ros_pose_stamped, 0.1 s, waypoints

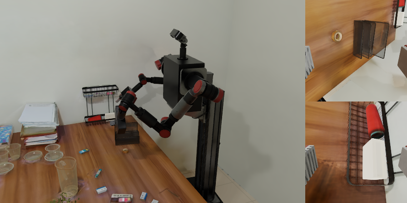R 386 -569 182, 71 -20 -67, 7 -93 35, 70. L 472 79 282, 1 -72 -70, -1 -70 71, 70. Base. Head -6 51. Camera 648 1545 978, -24 -91 -34, -97 26 0
right_pose: {position: {x: 0.3862, y: -0.5686, z: 0.1822}, orientation: {x: 0.909, y: 0.102, z: 0.376, w: 0.150}}
right_gripper: {position: 0.0695}
left_pose: {position: {x: 0.4719, y: 0.0787, z: 0.2825}, orientation: {x: 0.922, y: -0.003, z: 0.009, w: 0.388}}
left_gripper: {position: 0.0700}
base: {forward: 0.0000, left: 0.0000, turn_left: 0.000}
head: {pan: -0.104, tilt: 0.891}

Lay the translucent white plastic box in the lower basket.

right_pose: {position: {x: 0.3925, y: -0.5791, z: 0.1811}, orientation: {x: 0.909, y: 0.104, z: 0.376, w: 0.145}}
right_gripper: {position: 0.0700}
left_pose: {position: {x: 0.4721, y: 0.0784, z: 0.2825}, orientation: {x: 0.924, y: 0.000, z: 0.006, w: 0.382}}
head: {pan: -0.104, tilt: 0.888}
